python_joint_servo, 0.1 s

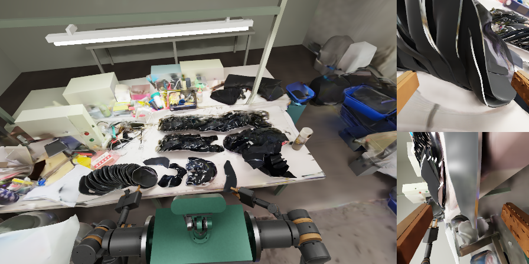R joints 80 -74 69 105 67 -36 -149, 340 -236 12, 55 77 -32, -23 -24 -94, 53. L joints -43 -100 106 -144 23 29 -24, 358 430 90, 94 1 -35, 13 -94 33, 72. Camera -128 -4 1213, 65 -1 -76, -4 -100 -2
right.servo_j([1.401, -1.293, 1.210, 1.834, 1.171, -0.623, -2.598])
right.gripper.move(0.053)
left.servo_j([-0.748, -1.744, 1.857, -2.520, 0.396, 0.514, -0.422])
left.gripper.move(0.072)

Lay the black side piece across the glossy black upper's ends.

right.servo_j([1.413, -1.302, 1.201, 1.826, 1.159, -0.624, -2.592])
right.gripper.move(0.052)
